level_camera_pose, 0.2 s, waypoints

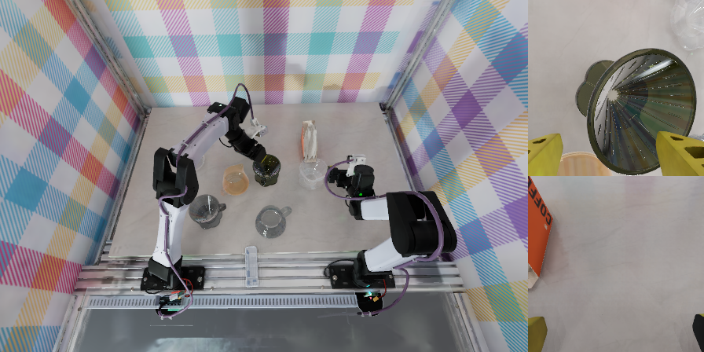R 301 799 488, 2 47 88, 100 4 -5, 93. L -39 748 514, 47 88 -5, 67 -39 -63, 59. Camera 854, -1 87 50, 100 1 0
R575700372502547588600504495093 L490687378547588495567461437059

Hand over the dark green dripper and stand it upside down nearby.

L493697378546589495566462436058
